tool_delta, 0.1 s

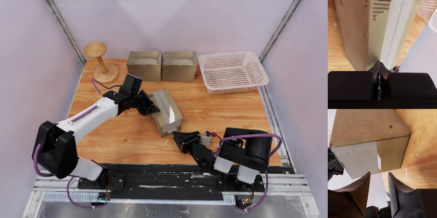R 46 787 317, -44 25 86, 10 97 -23, 36. L -44 705 415, 51 76 40, 65 -64 40, 0. Camera 859, -1 86 51, 100 2 0

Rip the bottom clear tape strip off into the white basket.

R498501507499497497499 L500486505501503500500
